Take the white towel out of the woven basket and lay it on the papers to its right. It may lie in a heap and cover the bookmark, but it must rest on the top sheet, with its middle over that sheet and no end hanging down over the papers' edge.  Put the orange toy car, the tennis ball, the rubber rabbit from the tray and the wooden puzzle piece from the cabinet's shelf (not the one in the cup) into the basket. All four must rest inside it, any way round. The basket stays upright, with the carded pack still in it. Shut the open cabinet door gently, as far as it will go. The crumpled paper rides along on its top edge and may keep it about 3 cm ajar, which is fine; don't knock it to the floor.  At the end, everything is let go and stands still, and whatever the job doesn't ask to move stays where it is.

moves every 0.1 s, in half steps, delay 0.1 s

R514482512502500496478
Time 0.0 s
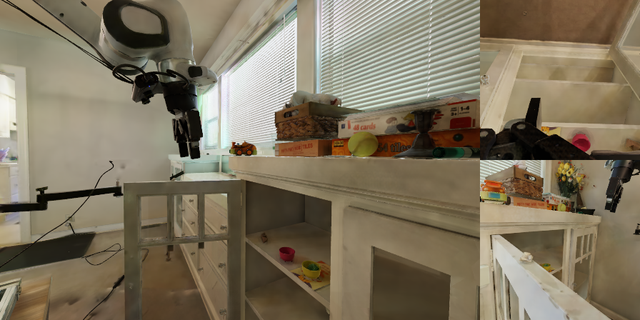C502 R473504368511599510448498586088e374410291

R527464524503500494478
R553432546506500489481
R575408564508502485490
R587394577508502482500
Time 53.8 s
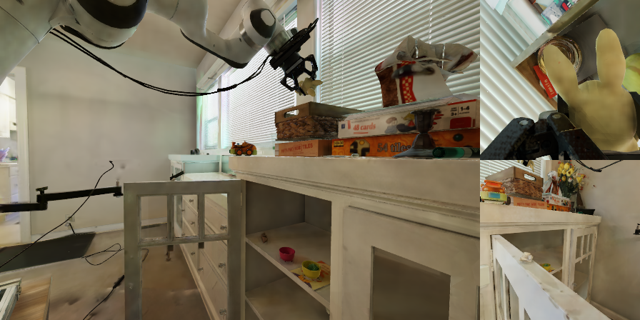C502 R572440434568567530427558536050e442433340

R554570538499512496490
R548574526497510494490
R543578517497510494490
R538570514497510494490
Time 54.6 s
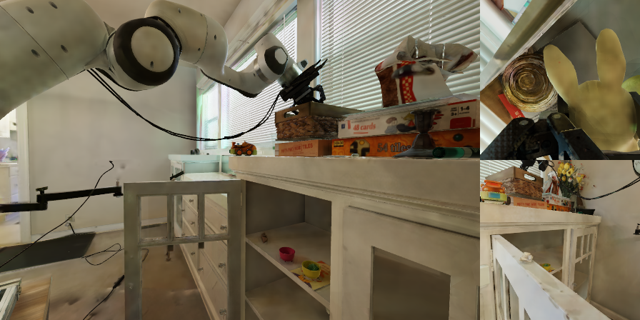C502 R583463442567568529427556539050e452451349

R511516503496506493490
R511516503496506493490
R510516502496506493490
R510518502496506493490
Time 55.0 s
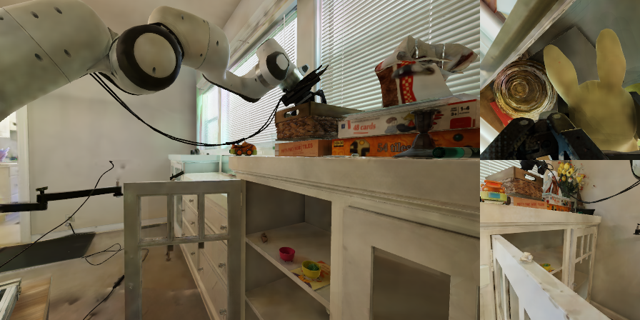C502 R584467443567568530427556539050e453454350

R508518500496508493490
R508518500496508493490
R506518500495506494490
R503514500495506494490
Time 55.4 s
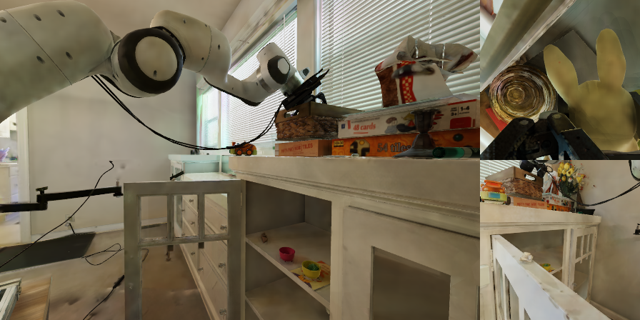C502 R585470444568567530427556539050e453455350

R501508499495506494490
R501506499495506494490
R500506497495506494490
R500506497495506494490
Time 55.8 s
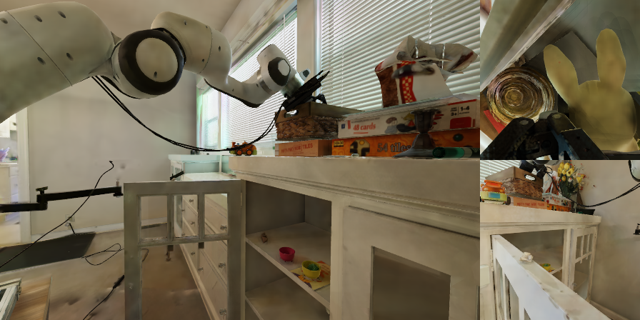C502 R585470444568567530427556539050e453455350

R500506497495506494490
R499506499494504497490
R496506498
R496506498
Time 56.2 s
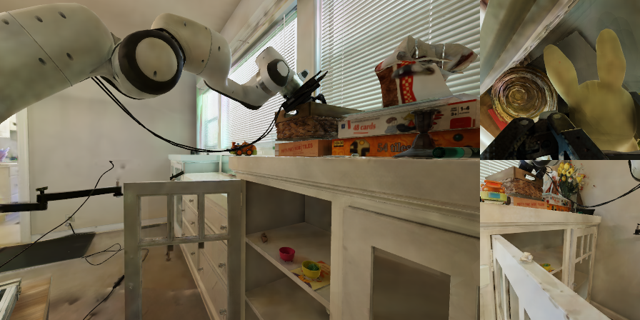C502 R586470444571565528430559540050e453455351

R494506497
R494506497
R494506497
R496506498
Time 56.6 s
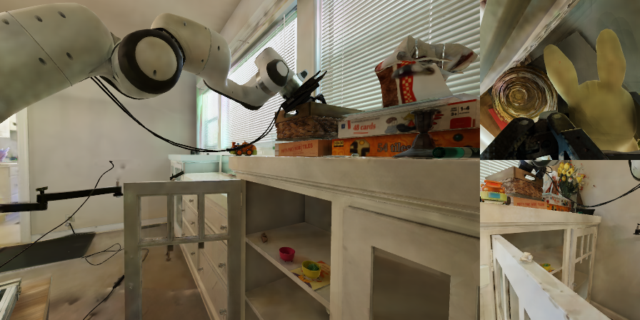C502 R586470444571565527430560540050e453455351

R496506498
R499506499
R499506499500500503514
R499506499500500503514
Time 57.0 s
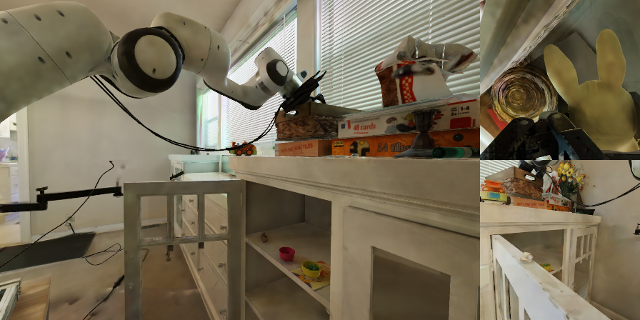C502 R586470444571565527430559540050e453455351

R499504499500500503514
R500498500501500501509
R501484501
R503482503
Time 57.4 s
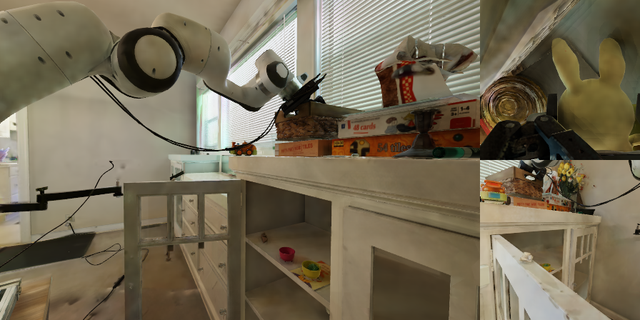C502 R585473443570567525429559539064e453455351

R503482503
R501486501
R500492503
hold
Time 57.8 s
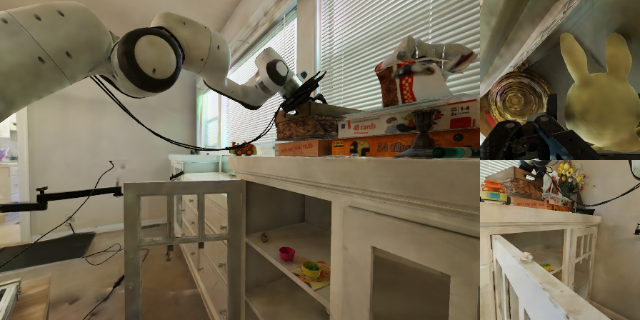C502 R585471443570566526430559540064e452455351

hold
R496476498
R489448494
R483420491
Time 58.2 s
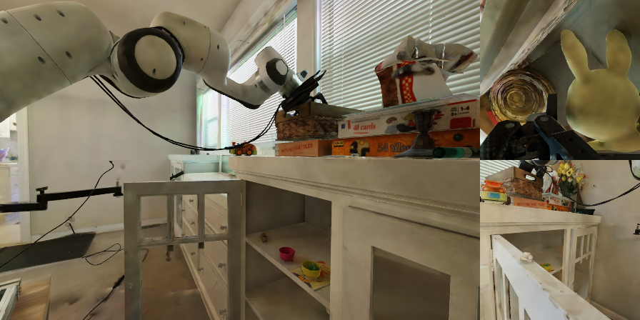C502 R585468443570566526430558541064e452454351

R476404489
R464384484497496497500e478454491
R456372481e472442487
R440382473497498500500
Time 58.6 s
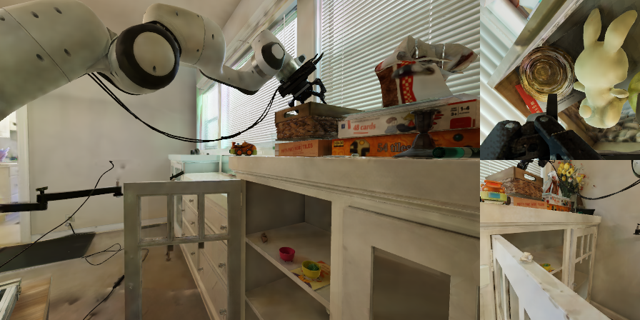C502 R582455442570566527430558542064e451451351

R431396466496500504500
R420434460495500507500
R411468454494502508500
R407494449494504511500
